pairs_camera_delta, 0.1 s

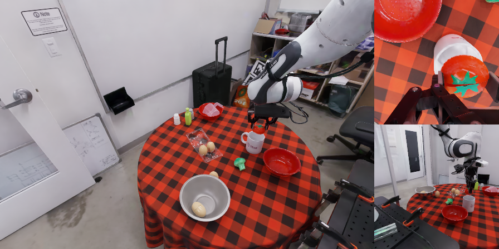R 354 18 911, 4 76 64, -98 -9 17, 57. Camera 760, -7 -78 -63

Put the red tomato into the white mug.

position x=+1 y=+8 z=+15 rotation rx=-1.2 ry=+2.4 rz=-0.4 grip=-40
